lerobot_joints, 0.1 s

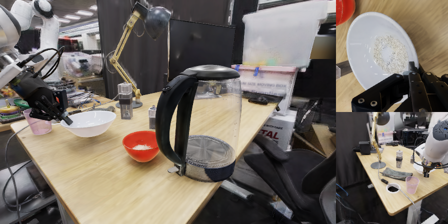R joints 15 4 6 -154 -73 142 52, 406 55 68, 32 -51 -80, -43 68 -60, 4. Camera 126 -435 268, 85 43 -32, 46 -89 2
{"j1.pos": 14.7, "j2.pos": 3.9, "j3.pos": 6.1, "j4.pos": -153.6, "j5.pos": -72.6, "j6.pos": 141.7, "j7.pos": 52.3, "grip.pos": 4}

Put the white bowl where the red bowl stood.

{"j1.pos": 14.1, "j2.pos": -0.5, "j3.pos": 5.7, "j4.pos": -156.3, "j5.pos": -69.7, "j6.pos": 143.1, "j7.pos": 48.0, "grip.pos": 0}
